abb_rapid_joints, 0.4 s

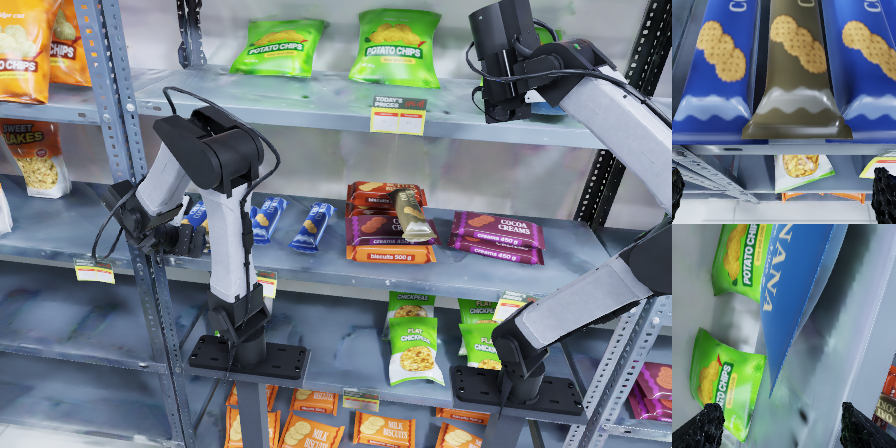R joints 50 59 90 -58 60 98, 244 -166 459, 95 -22 -24, -29 -21 -93, 58. L joints 62 88 38 -8 43 49, 256 453 79, 79 0 -61, -1 -100 -1, 92. Camera -566 20 636, 86 10 -50, 13 -99 3
T_ROB_R: MoveAbsJ [49.5,58.9,89.6,-57.8,59.6,98.3], vmax, fine, tool0;
T_ROB_R: g_MoveTo 57.6;
T_ROB_L: MoveAbsJ [61.9,88.3,38.3,-7.9,43.4,49.2], vmax, fine, tool0;
T_ROB_L: g_MoveTo 92.4;

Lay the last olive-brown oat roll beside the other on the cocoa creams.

T_ROB_R: MoveAbsJ [42.3,63.5,85.2,-46.0,60.8,103.1], vmax, fine, tool0;
T_ROB_R: g_MoveTo 61.9;
T_ROB_L: MoveAbsJ [57.2,96.6,32.8,12.9,43.1,40.1], vmax, fine, tool0;
T_ROB_L: g_MoveTo 93.6;
